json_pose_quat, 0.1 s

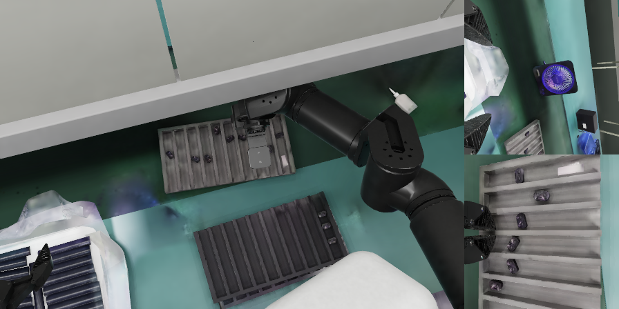R 578 -60 33, 23 -3 -97, 10 99 -1, 4. L 378 459 233, 77 -28 -57, -34 -94 0, 92. Camera 168 89 1128, 29 -8 -95, -26 -97 0
{"right": {"position": [0.578, -0.060, 0.033], "rotation": [0.118, 0.051, 0.992, -0.009], "gripper": 0.004}, "left": {"position": [0.378, 0.459, 0.233], "rotation": [0.082, 0.872, -0.155, 0.457], "gripper": 0.092}}

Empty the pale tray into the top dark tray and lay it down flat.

{"right": {"position": [0.575, -0.060, 0.058], "rotation": [0.119, 0.053, 0.992, -0.006], "gripper": 0.000}}
